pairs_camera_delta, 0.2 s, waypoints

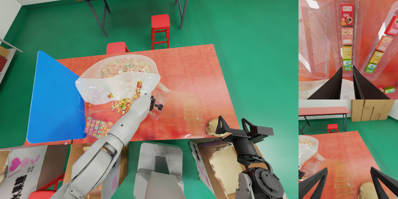R 361 88 419, 16 -75 64, 99 11 -12, 89. L 11 59 840, 8 30 95, -34 91 -26, 20. Base. Head 15 60. Camera 840, -8 -30 -95

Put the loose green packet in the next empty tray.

R: position x=+0 y=+0 z=+0 | L: position x=+1 y=-1 z=-1 grip=+1 | base forward=+0 left=+0 turn_left=+0.0
